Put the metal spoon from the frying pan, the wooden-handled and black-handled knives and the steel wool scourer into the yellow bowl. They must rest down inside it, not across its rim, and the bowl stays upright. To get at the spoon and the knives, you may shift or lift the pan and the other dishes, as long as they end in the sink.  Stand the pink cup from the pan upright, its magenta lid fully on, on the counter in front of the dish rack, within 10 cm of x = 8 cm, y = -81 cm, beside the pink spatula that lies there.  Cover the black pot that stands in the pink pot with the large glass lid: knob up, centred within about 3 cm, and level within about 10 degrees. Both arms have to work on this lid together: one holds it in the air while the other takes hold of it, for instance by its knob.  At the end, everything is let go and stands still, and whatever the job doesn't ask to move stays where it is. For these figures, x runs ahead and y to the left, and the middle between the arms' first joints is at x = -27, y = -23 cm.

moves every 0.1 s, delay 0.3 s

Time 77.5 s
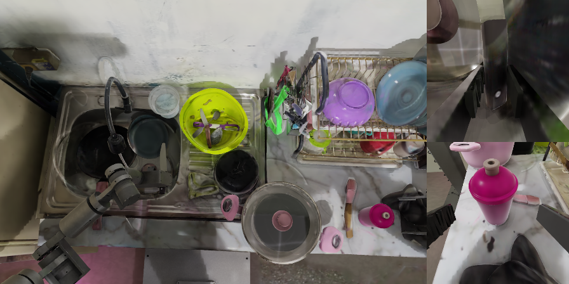C575 R644775264419559503505503600097e669747195 L446822294533594501594467503023e370768234

L507468495495504498490
L506477498497503499490
L504485500499502499490
L502493500
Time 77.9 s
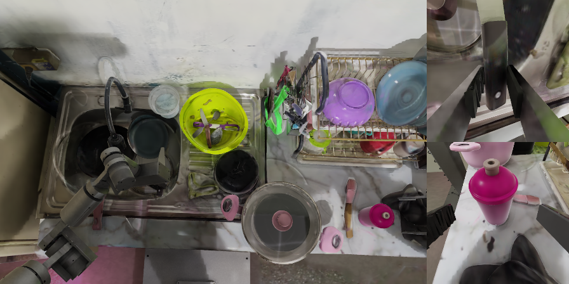C575 R644775264419559503505503600097e669747195 L447806290533593484594468509023e376763242

hold
hold
hold
L501496502503501501490
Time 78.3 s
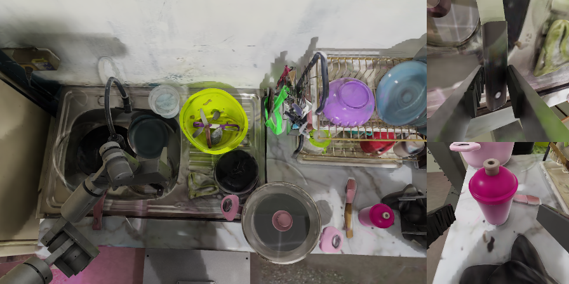C575 R644775264419559503505503600097e669747195 L448799289534592480594467507023e379760245

L503492505506502501490
L505485509511504501490
L507479513516505502490
L510473518521507503490
L511468521524508504490
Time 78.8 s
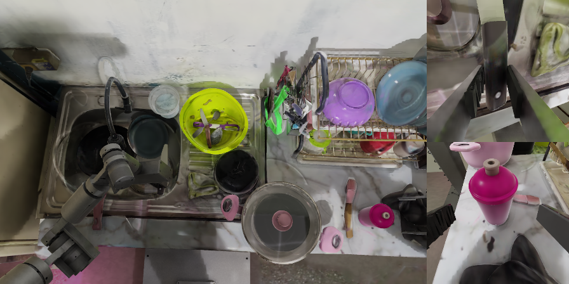C575 R644775264419559503505503600097e669747195 L449797290533593484594467504023e379760245

L516471525522509503490
L522474529521511502490
L528481533518512501490
L533488536514513501490
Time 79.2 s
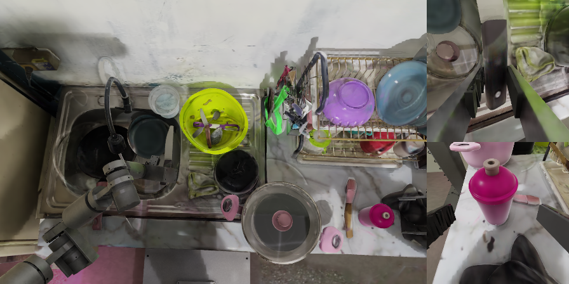C575 R644775264419559503505503600097e669747195 L453785298529595511595473484023e381758247

L534490539512513501490
L535491539511513501490
L534491538511513501490
L533491536511513500490
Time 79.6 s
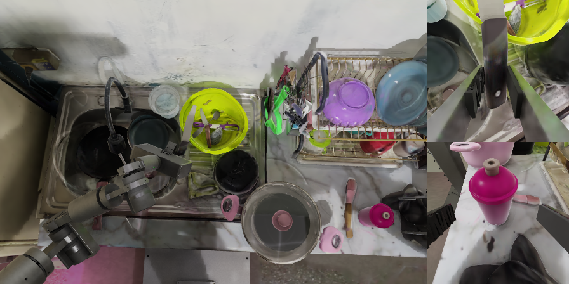C575 R644775264419559503505503600097e669747195 L466777313532589531590482460023e383751254

L527498529509510500490
L520505523507507501490
L513519515504504501490
L507530508
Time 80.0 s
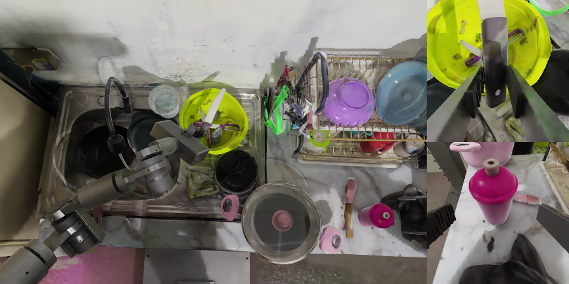C575 R644775264419559503505503600097e669747195 L484773331540583540578492438023e389741262

L504534505
L503535504
L502527502
L501518501
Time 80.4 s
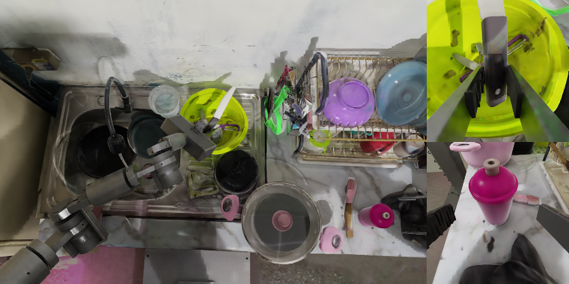C575 R644775264419559503505503600097e669747195 L489783337542581542575496434023e392739261

L501508501500501500514
L500501500500501500512
hold
hold
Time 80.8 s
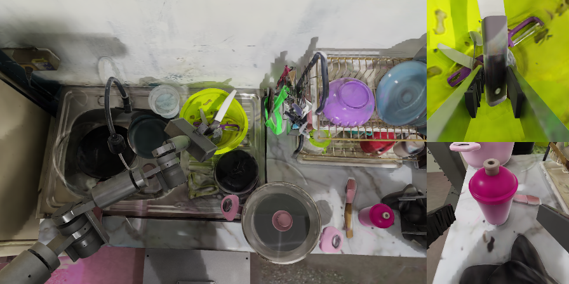C575 R644775264419559503505503600097e669747195 L490793338542581541574496433027e393741259

hold
hold
hold
hold
